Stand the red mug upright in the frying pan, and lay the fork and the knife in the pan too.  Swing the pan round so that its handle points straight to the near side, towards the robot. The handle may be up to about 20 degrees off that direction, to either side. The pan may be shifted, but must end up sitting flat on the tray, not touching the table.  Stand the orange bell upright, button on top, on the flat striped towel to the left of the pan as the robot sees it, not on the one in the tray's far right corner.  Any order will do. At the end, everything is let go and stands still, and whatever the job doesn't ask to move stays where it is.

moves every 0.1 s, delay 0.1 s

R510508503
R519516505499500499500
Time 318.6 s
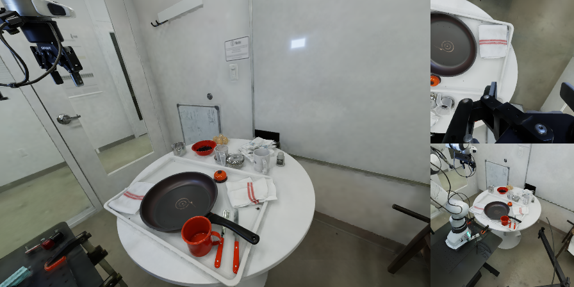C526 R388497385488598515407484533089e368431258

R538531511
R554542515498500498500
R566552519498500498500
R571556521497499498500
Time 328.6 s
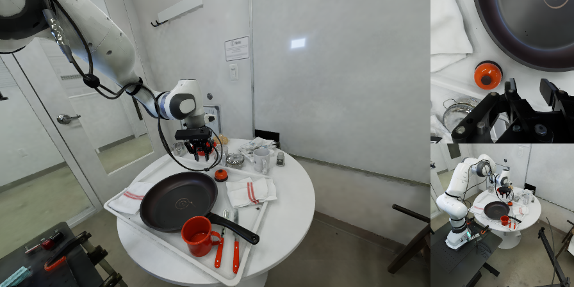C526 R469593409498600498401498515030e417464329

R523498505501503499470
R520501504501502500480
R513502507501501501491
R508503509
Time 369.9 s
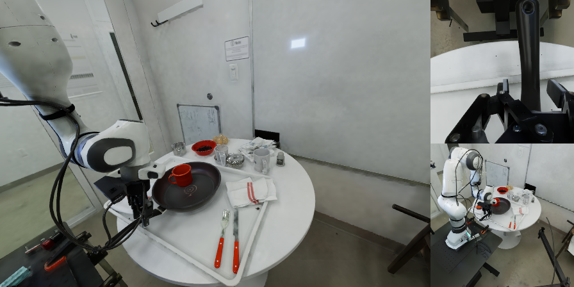C526 R423609346484596478421501562059e408444311

R497500500
R498500500
hold
hold
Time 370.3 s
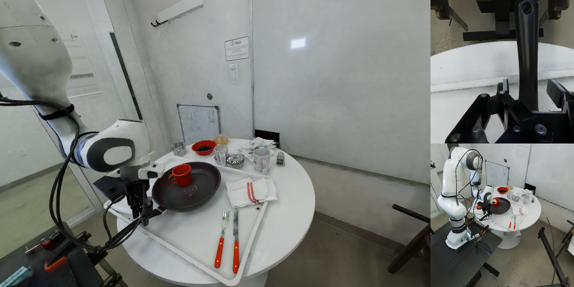C526 R422609347484596478420500560059e408444311

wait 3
R502488501
R504476504
R507457508501500500500
R510441512502499499500
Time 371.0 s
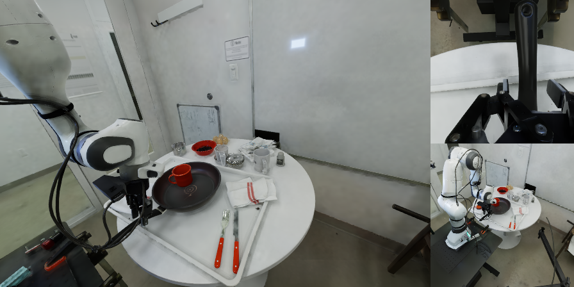C526 R422606347483596478420500560059e406442309

R530444506505494497494
R549453496507490495494
R567473484508487495491
R579491473507486495500
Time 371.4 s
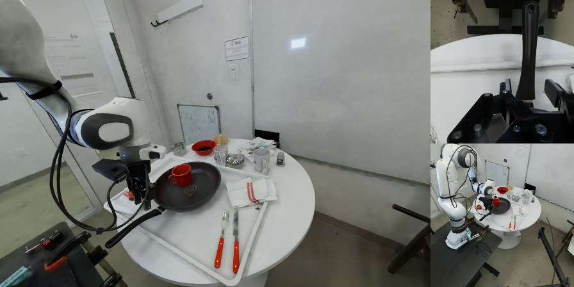C526 R433592349487598482415499553052e402437301

R585503469507486495492
R588509473509486495500
R589513478509485495492
R590515480509484495500
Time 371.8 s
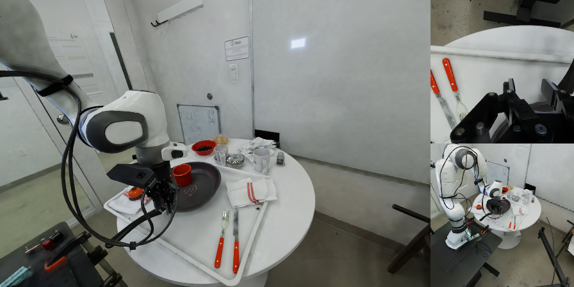C526 R456592338492599488409498541044e407437296

R591519482509484495492
R591522482510484495500
R578535487508487496495
R564546492507490497500
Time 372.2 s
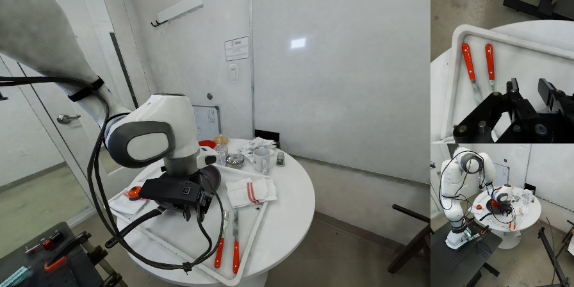C526 R480595329497600495403498526036e418443295

R541553501505494498500
R525555508504497498500
R515541512503499498500
R512525512503500498500
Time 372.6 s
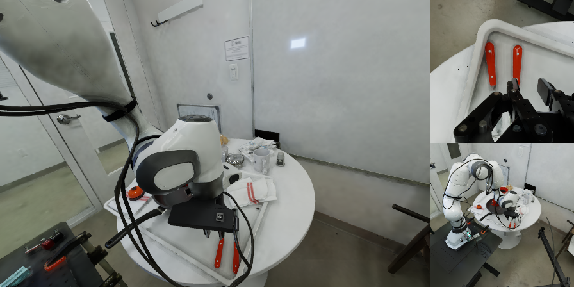C526 R488609327497600497402497521034e430451296

R512511510502500497500
R512502508502500497500
R511500507502500497500
R509500507502500497500
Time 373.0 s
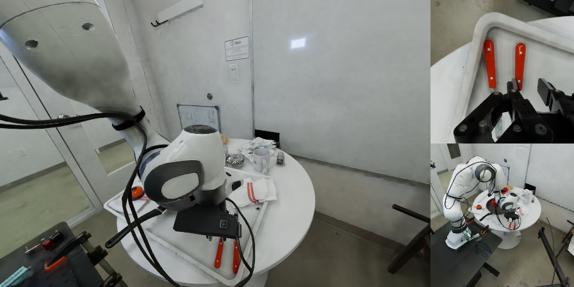C526 R489612328497600498402498521034e433454297

R507501505
R504503504
R501503502
R500503501
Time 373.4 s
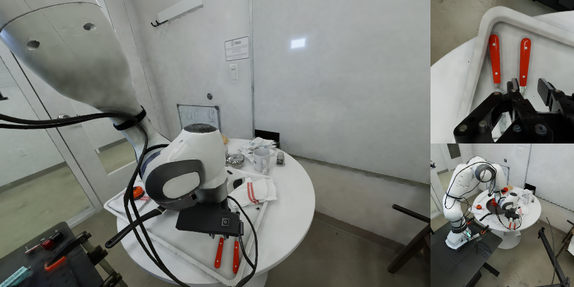C526 R491612329499600500402499521034e433454297

hold
hold
hold
hold
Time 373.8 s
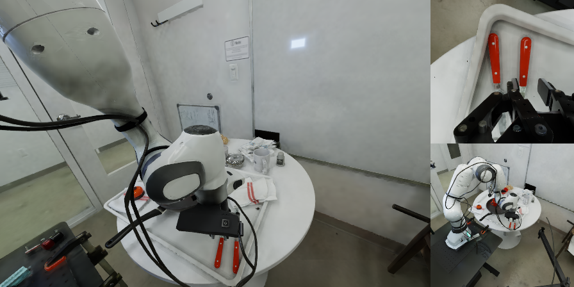C526 R491612330499600500402499521034e434455298

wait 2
R499507500
R498515500
R498521500
R499524500
R501522499
R502519499
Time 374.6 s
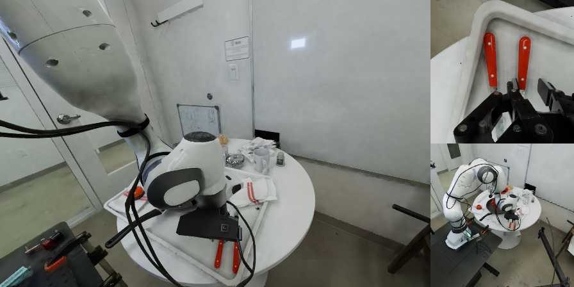C526 R489618330499600500402499521034e436458299

R503515499
R503513499
R503509499
R503506499
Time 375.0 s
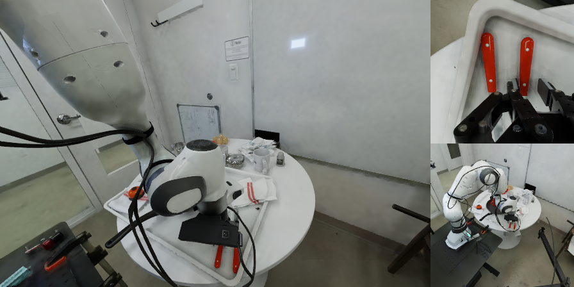C526 R489622330499600500402499521034e438461300

R503503499
R502501498
R502501498
R501501498
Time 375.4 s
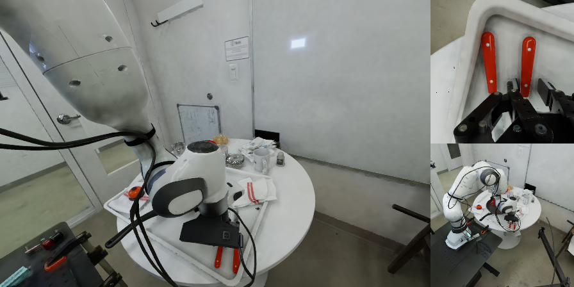C526 R490622330499600500402499521034e439462300

hold
hold
hold
hold
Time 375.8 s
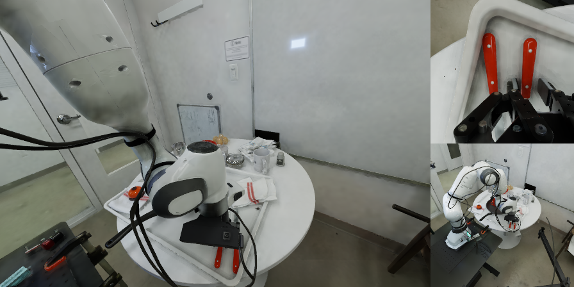C526 R490622330499600500402499521034e439462301

hold
R500500500500501500466
R500500500500500500466
R500500500500500500469
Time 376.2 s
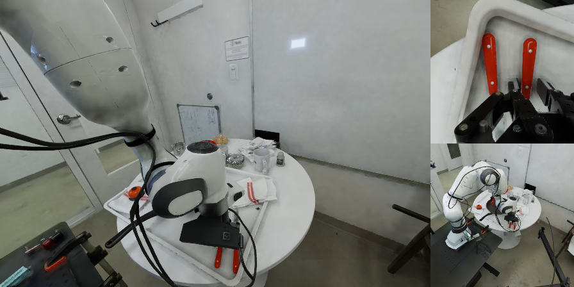C526 R490622330499600500402499521021e439462301

R500500500500500500479
R500500500500500500488
R500501500500500500488
R500496500500500500488
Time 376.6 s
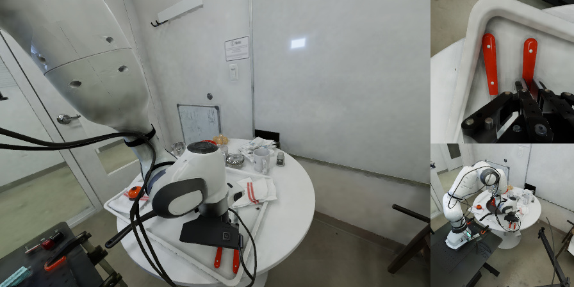C526 R490622330499600500402499522013e439462301

R500492500
R500478500
R500465500
R498442500500502501490
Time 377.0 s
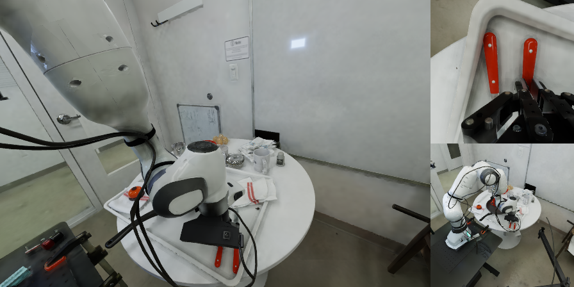C526 R491621330501600500402501522013e437460300

R494423499499504502490
R479423520499506503490
R465430541500508503490
R452453562500508503490
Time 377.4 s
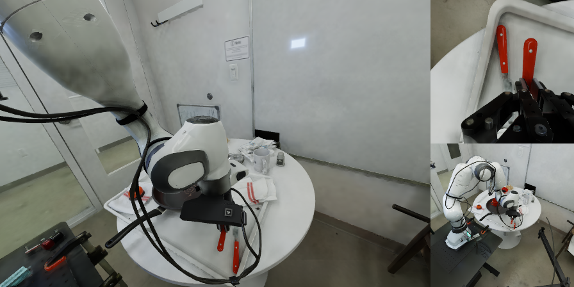C526 R494603336502600500403502526013e429452299

R445473574500508503490
R444488578499508504490
R448495577499508504490
R455499576499508504490
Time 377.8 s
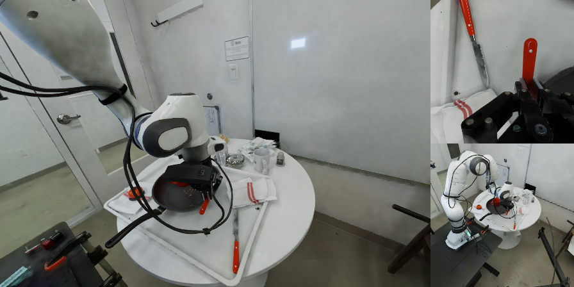C526 R479597360502600500406502533013e420448306

R461504577499509503490
R471522561499507504490
R479539546498506504490
R489552523498504504490
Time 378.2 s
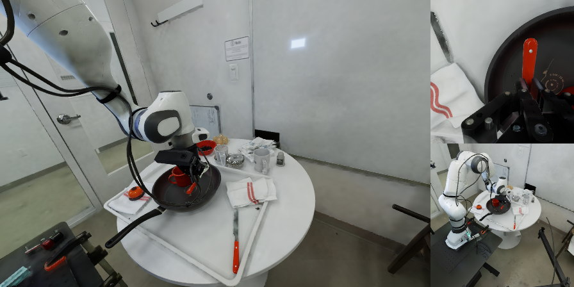C526 R468599381502600501408501538013e418453315

R498559509498503503490
R504552503
R505543501
R504529503
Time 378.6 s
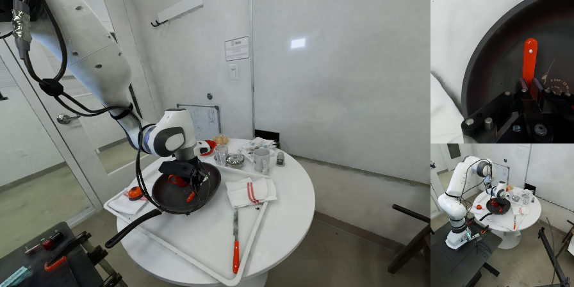C526 R466616382499600499409500541013e422462323

R503520504
R502510504
R502503504
R501500503
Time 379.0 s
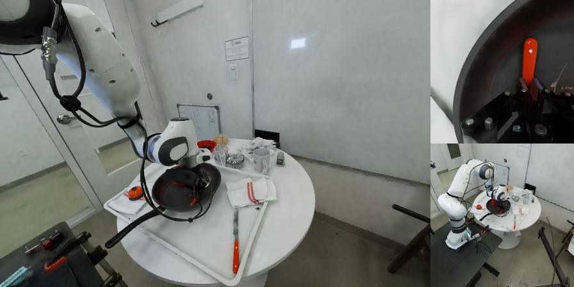C526 R467621383499600499409499541013e425467325

R501498502
hold
hold
hold
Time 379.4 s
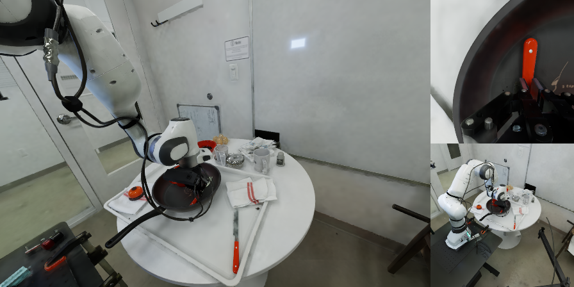C526 R467621384500600499409500541013e425467326

hold
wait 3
R499499499500500501514
R499499499500500500514
R499499499500500500514
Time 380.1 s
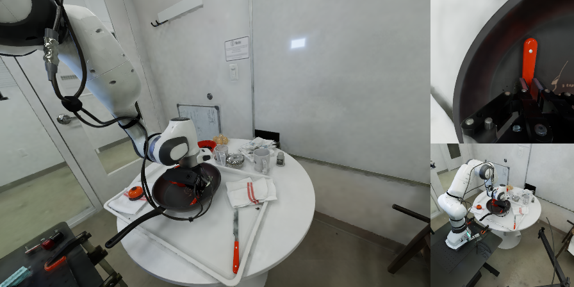C526 R467621384499600500409500541021e424467326

R499499499500499500506
hold
hold
hold
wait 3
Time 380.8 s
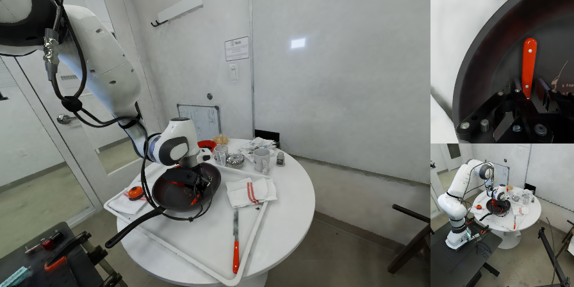C526 R467621384499600500409500541027e424467326

hold
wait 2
R499487499
R500475499
R499456498
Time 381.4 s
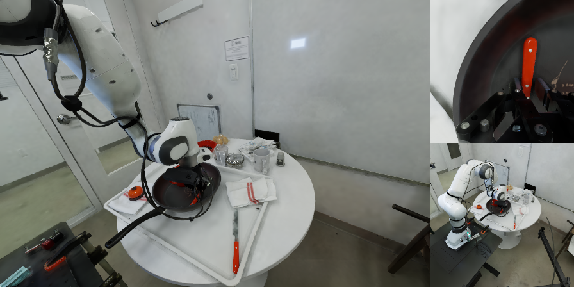C526 R468619384500600500409500540027e423465325

R498441497499499501500
R504435482499495501500
R511435467499492502500
R521455445499491502505
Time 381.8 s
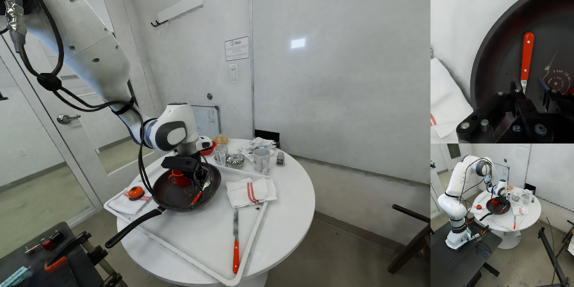C526 R470603383501600500407501536027e420457319

R530475429500492502505
R535491422500492502505
R536500421500492502500
R537502426501491502500
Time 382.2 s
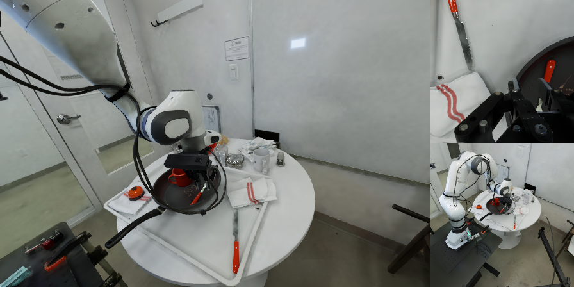C526 R482597361500600498404500528032e421450308

R537502430502491501500
R538503433503491500500
R539505435503491499500
R532519448503493499500
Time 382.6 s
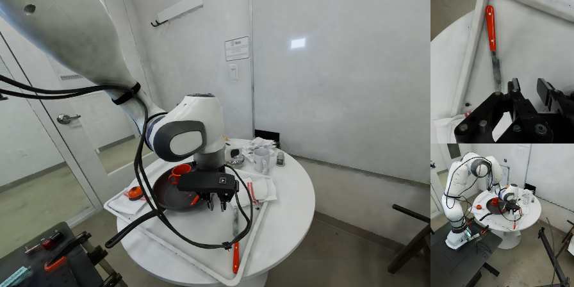C526 R494598338498600497402499519032e427450299

R526533460503494499500
R516544480502496499500
R510550494502498499500
R508539504
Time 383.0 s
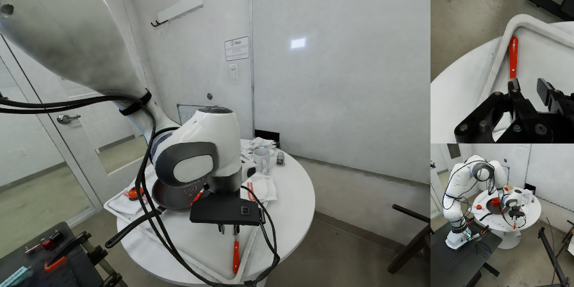C526 R498606325498600498401498515032e432453295

R510526507
R512513507
R513506507
R512504506
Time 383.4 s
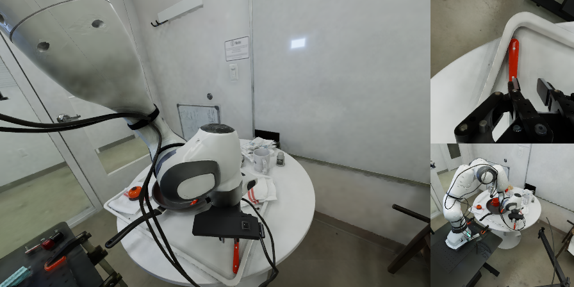C526 R498611326498600499401498515032e436457296

R510504505
R507505504
R505506503
R502505502
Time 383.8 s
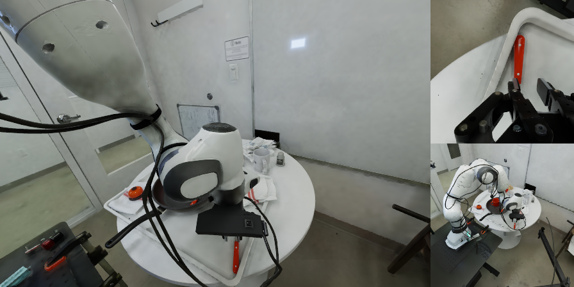C526 R500612327499600499401499515032e436457296

R501503501
hold
hold
R500497499
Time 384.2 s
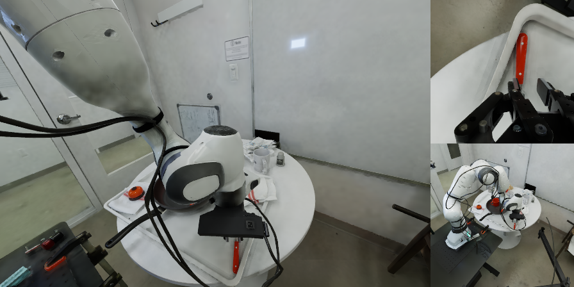C526 R501613327499600499401499514032e437459297

R499497499
R499498499
R499498500
R498498500
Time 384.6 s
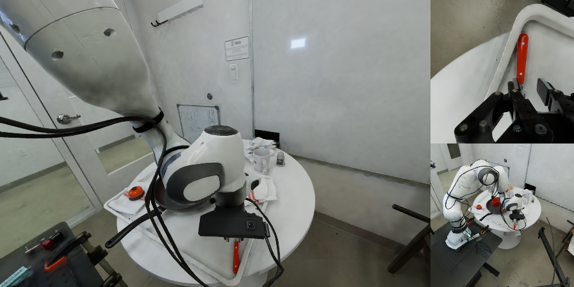C526 R501613327499600500401499514032e437459296

R498498500
R498498500
R499498499
R499498499
R499498499
R499498499
R498498499
R498499499
R498499499
R497500499
R497500499
R498508499
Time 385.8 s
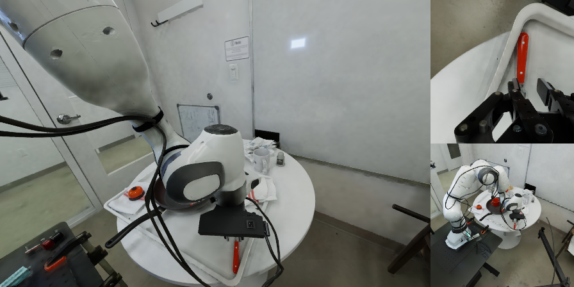C526 R501613327499600500401499515032e437458296

R498515499
R500520499
R501525500
R504525501
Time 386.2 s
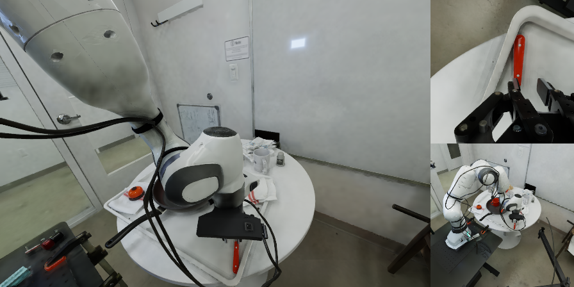C526 R499615327498600499401498515032e438459296

R506524502
R508522502
R510521502
R511517503
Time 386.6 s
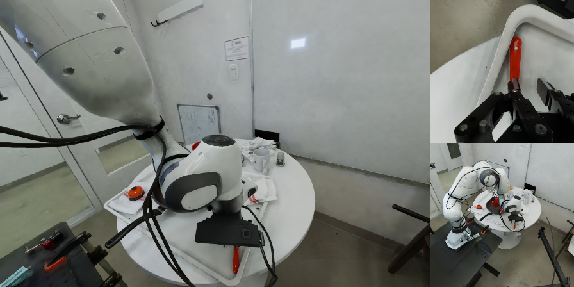C526 R498618326497600499401498515032e439461297

R512515503
R512512502
R512511502
R511510502
